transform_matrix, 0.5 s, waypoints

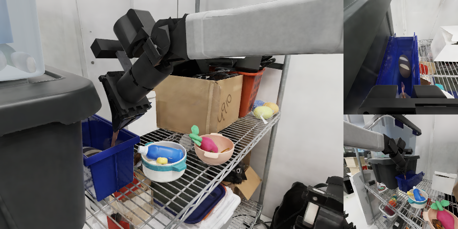R 622 75 166, 76 14 -63, 11 -99 -9, 3. Camera 241 291 358, 65 -67 -36, -72 -70 0
matrix: 0.635 0.113 0.764 0.622 0.006 -0.990 0.141 0.075 0.772 -0.086 -0.629 0.166; gripper: 0.003

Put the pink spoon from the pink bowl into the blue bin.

matrix: 0.653 0.111 0.749 0.631 0.003 -0.990 0.143 0.080 0.757 -0.091 -0.647 0.135; gripper: 0.000
